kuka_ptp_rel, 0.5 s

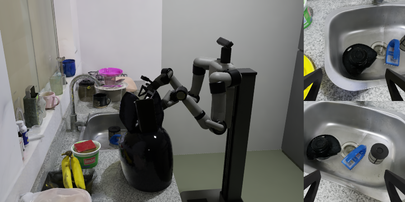R joints -1 10 -5 -146 35 89 19, 530 -101 177, 76 25 -60, 31 -95 -1, 89. L joints 4 15 6 -149 30 84 10, 532 179 167, 81 -14 -57, -18 -98 0, 89. Torso joints 652. Base. Camera 673 1733 821, -10 -93 -34, -99 11 0

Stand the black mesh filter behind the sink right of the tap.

L: GRIP(89.0)
SET_base({forward 23.8, left -3.4, turn_left -0.09})
